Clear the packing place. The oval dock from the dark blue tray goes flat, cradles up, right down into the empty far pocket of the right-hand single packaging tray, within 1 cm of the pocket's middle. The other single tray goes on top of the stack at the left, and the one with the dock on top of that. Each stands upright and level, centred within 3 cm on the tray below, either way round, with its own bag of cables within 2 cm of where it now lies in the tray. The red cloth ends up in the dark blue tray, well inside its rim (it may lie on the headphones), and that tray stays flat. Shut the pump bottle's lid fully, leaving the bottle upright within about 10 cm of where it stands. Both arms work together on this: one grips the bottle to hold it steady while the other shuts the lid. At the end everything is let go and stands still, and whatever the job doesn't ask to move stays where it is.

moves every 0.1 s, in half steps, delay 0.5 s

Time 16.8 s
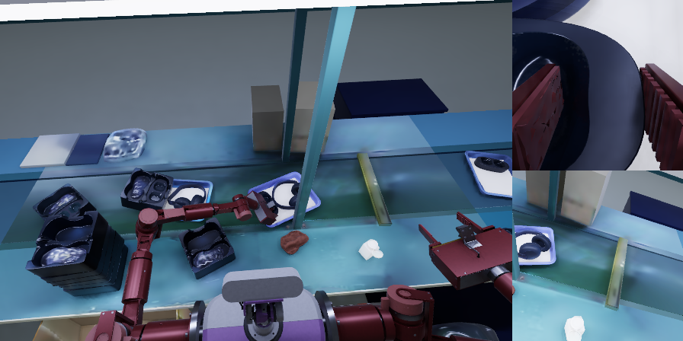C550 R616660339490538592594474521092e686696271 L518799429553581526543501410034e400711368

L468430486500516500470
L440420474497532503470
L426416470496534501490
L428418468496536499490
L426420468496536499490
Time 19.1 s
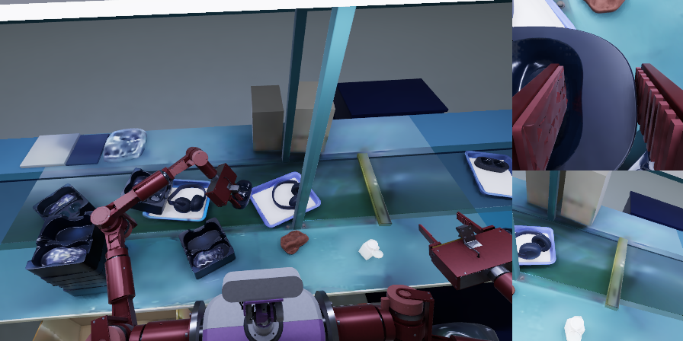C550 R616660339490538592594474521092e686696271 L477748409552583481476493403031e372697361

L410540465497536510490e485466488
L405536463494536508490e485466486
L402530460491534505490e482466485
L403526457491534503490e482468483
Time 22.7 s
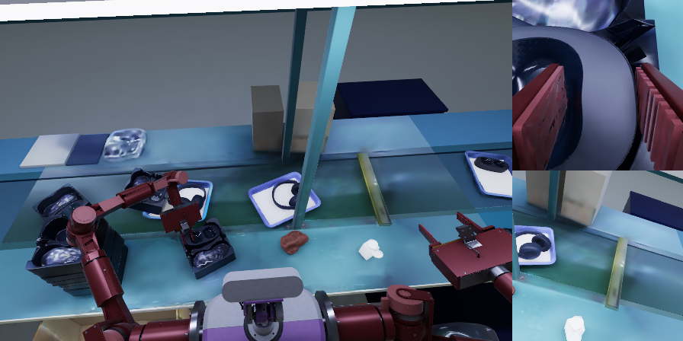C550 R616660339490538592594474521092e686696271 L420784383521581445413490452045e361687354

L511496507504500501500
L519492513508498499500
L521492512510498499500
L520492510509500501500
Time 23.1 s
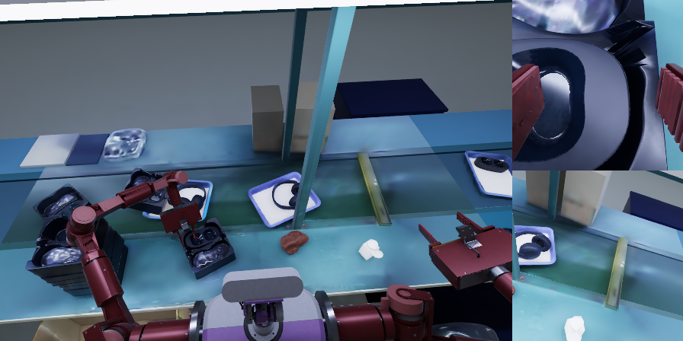C550 R616660339490538592594474521092e686696271 L420784383521581445413490452053e360687354

L518492509507500502500
L516492509506500500500
L513494508506500500500
L511496507506500500500
L511496507
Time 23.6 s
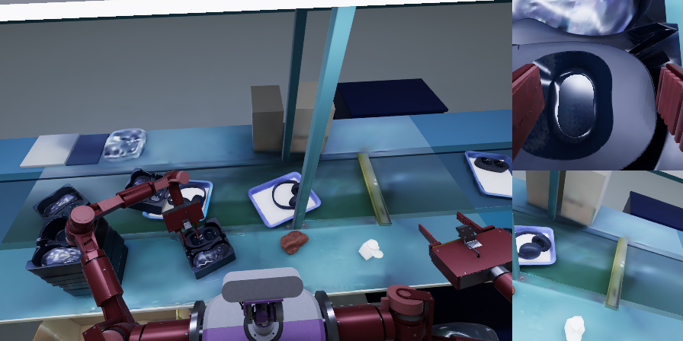C550 R616660339490538592594474521092e686696271 L424783385522584450413493451053e361685354

L510494505504500501500
L510496505
L510496505504500501500
L510496503
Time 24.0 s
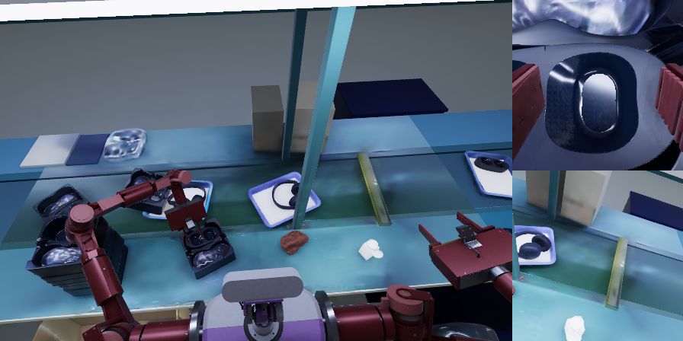C550 R616660339490538592594474521092e686696271 L427782386522586454413496451053e361683354

L508496504504500499500
L506498504
L505498502503500501500
L505498502
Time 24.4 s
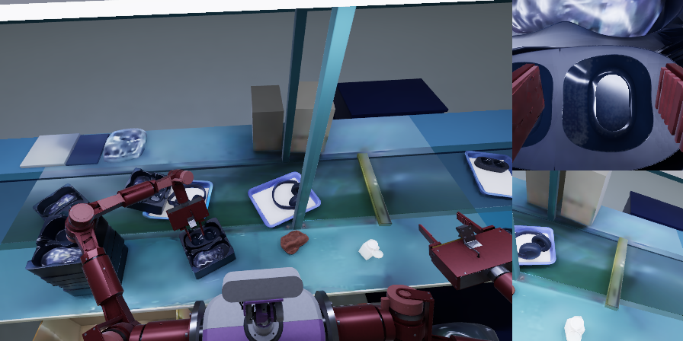C550 R616660339490538592594474521092e686696271 L429781388521587456413497451053e362682354

L505498502502500499500
L505498502
L505498502503498501500
L504498501
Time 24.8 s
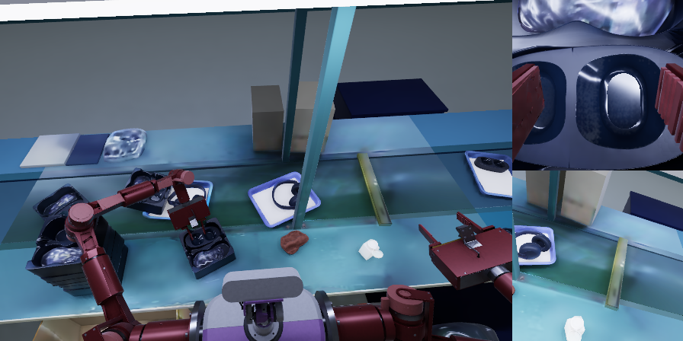C550 R616660339490538592594474521092e686696271 L430780388522588458413498451053e362681354

L503498501
L503498503502500499500
L505498502
L505498502
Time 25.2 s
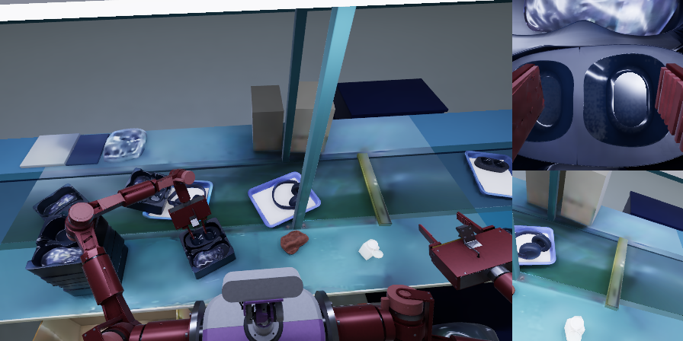C550 R616660339490538592594474521092e686696271 L431780389522589459413498450053e363681354

L503498503502500499500
L503498503
L503498503503500501500
hold
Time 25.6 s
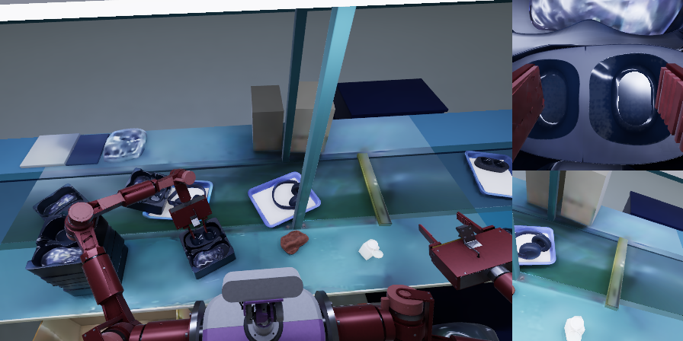C550 R616660339490538592594474521092e686696271 L432779389522589460413499450053e363680354

hold
hold
hold
hold
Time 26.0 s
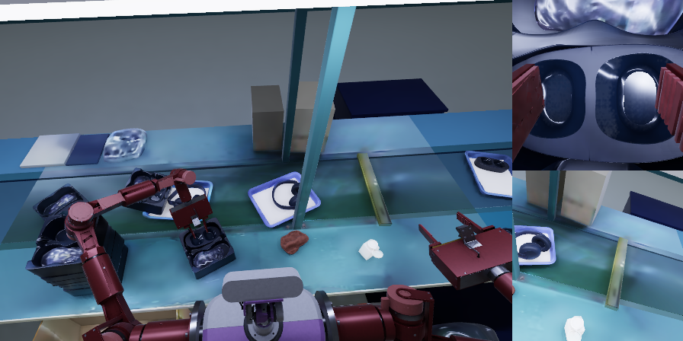C550 R616660339490538592594474521092e686696271 L433779390522590462413500450053e363680354

L502510499
L503522501
L503526501
L502526499
L502526499
L501526502502500499500
L500522500
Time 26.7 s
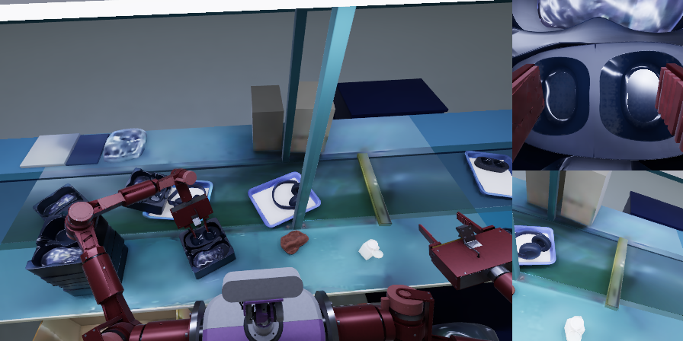C550 R616660339490538592594474521092e686696271 L434780390522590462413500450053e363680354

L500520500
L500520500
L500520500
L500520500
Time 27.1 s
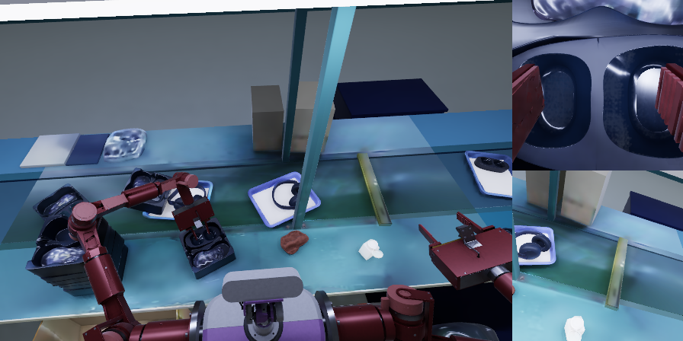C550 R616660339490538592594474521092e686696271 L434786391522590463414500450053e364683355

L500520500
L499520498
L502522499
L501520502
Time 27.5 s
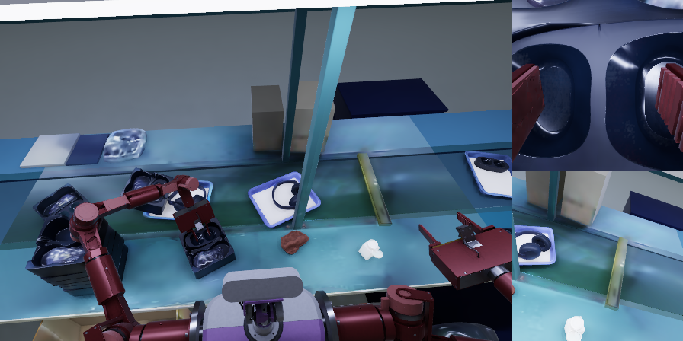C550 R616660339490538592594474521092e686696271 L434790390522590463413500450053e364685356

L500500500500500500500
hold
L498492501
L498484501
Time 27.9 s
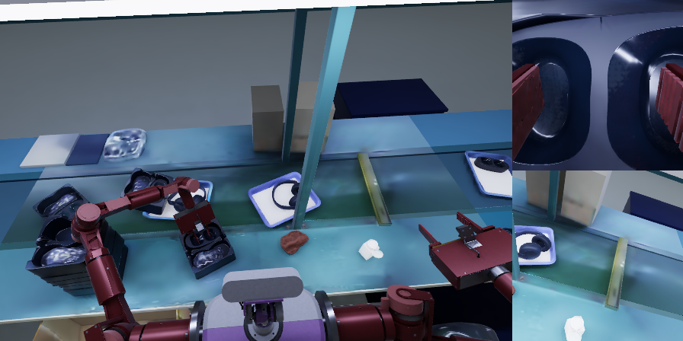C550 R616660339490538592594474521092e686696271 L434792391522590463414500449053e364686356

L498488501
L498494501
hold
hold
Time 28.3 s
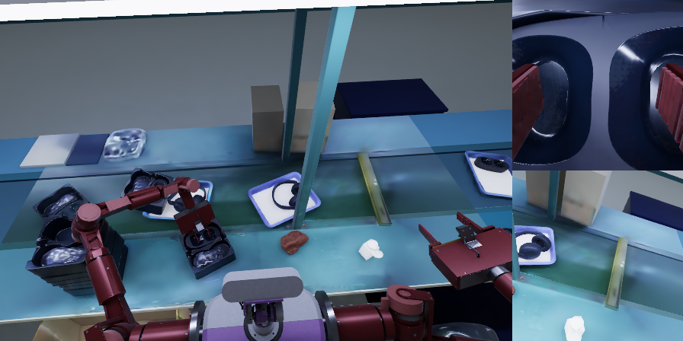C550 R616660339490538592594474521092e686696271 L434792391522590463415500448053e364686356

hold
L499474498
L499446498500502500500
L483434493
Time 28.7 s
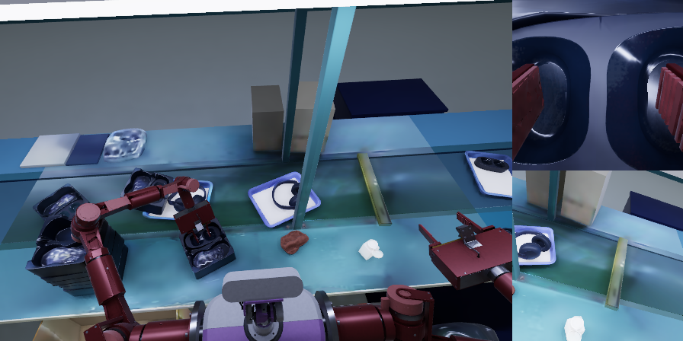C550 R616660339490538592594474521092e686696271 L434791391522590463414500449053e364684355

L469434483500502500500
L456436477
L449438475
L468464486
L490488497
hold
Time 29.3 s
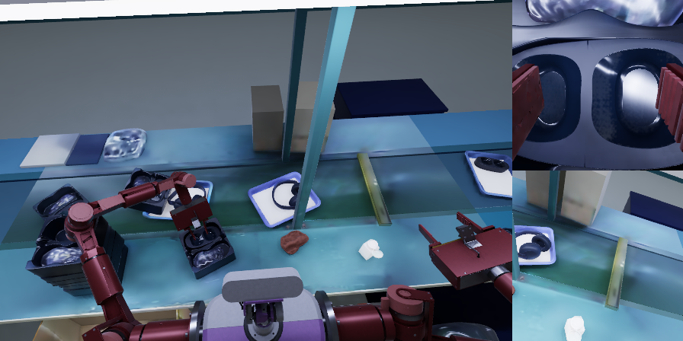C550 R616660339490538592594474521092e686696271 L429778387521590462413500451053e359679351

hold
hold
L503506503510502509539
L506508506515506520539
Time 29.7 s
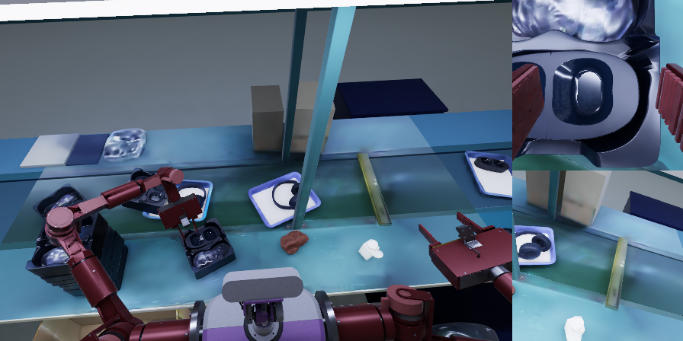C550 R616660339490538592594474521092e686696271 L424771385521590463413500451053e354675346

L506504504511506515518
L506504504511504515500
L504506505513504519500
L506504504512506517500
L506504504511504515500
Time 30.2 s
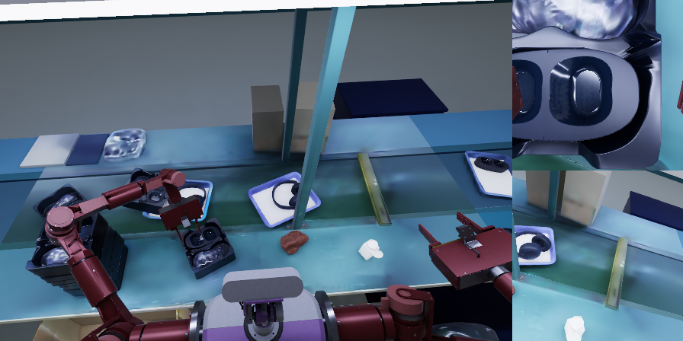C550 R616660339490538592594474521092e686696271 L425772386513594468412496452092e357672347

L506506504511504515500
L504506505511506513500
L504504505508504512500
L503502503508502510500
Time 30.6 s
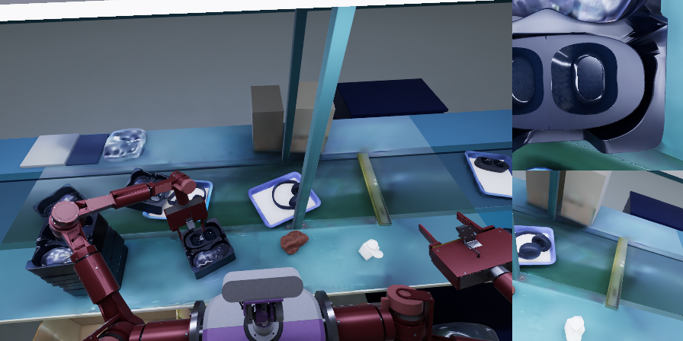C550 R616660339490538592594474521092e686696271 L426773386501597476412489454092e363667348

L503502503508504510500
L503502503508504510500
L503502503507502508500
L503502501507502508500
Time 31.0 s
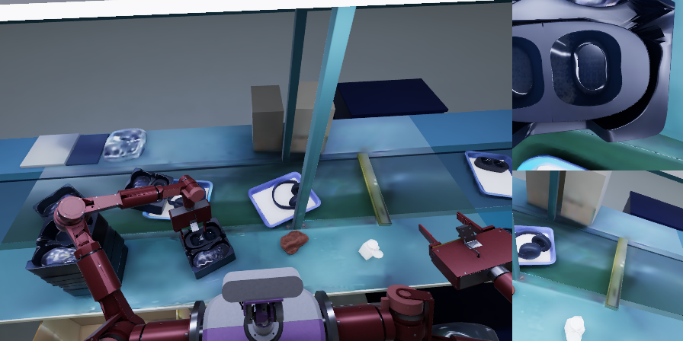C550 R616660339490538592594474521092e686696271 L426774387491598483412484455092e368663349

L503502501505502509500
L503502503505502509500
L503504503507502508500
L503504503507504508500
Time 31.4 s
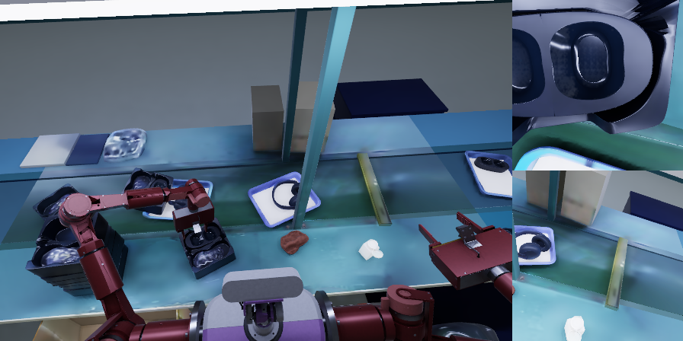C550 R616660339490538592594474521092e686696271 L427775388484598488412481456092e373660350

L501502504505504509500
L501502502505502509500
L503502501507502508500
L503502501504502505500
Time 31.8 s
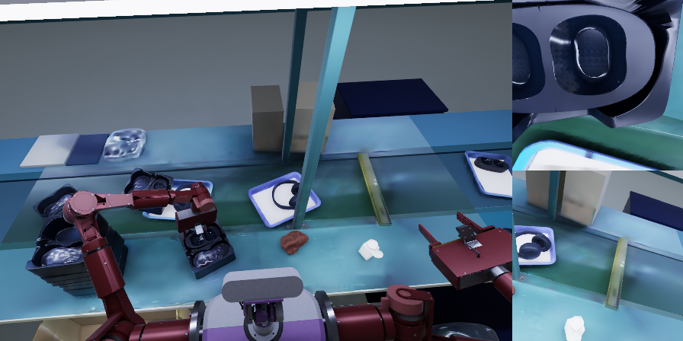C550 R616660339490538592594474521092e686696271 L428775388479597492413478456092e377659351

L501502502512466504500
L500500500522428503500
L500498500524420502500e518480492
L500498500524420502500e521480493
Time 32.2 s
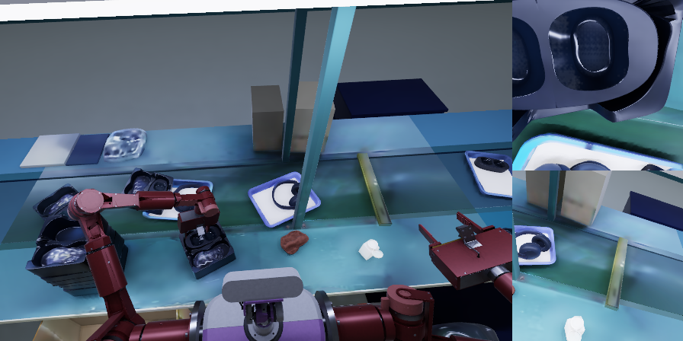C550 R616660339490538592594474521092e686696271 L428776389473596497414474457092e382656351

L501500502524420502500
L501500502525420504500
L500498500525420504500
L500498500526420502500
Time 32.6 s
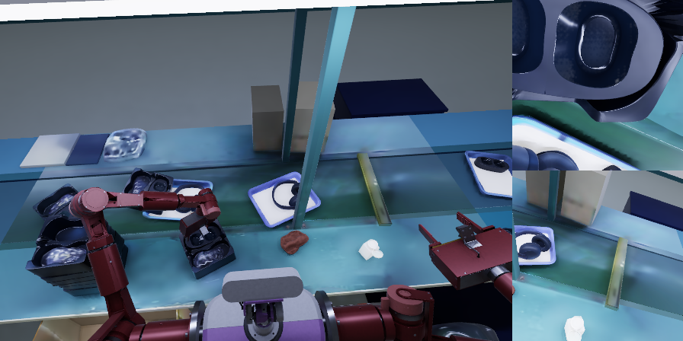C550 R616660339490538592594474521092e686696271 L428776389472596498440481422092e386653350

L498498501526420502500
L498498501524420502500
L501498502513456502500
L501498502503490501500
